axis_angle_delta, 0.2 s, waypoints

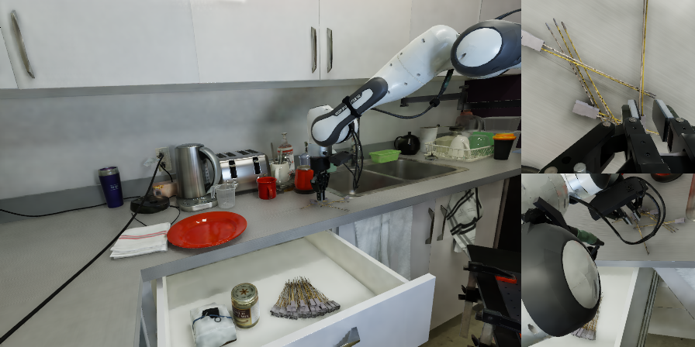R 657 -200 37, -3 1 -100, 12 99 1, 21. Camera 368 707 383, 51 -83 -24, -86 -51 -7

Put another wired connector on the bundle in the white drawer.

position: 1.3 0.0 -0.4; rotation: -0.25 -0.97 -0.01 1.4; gripper: 2.2
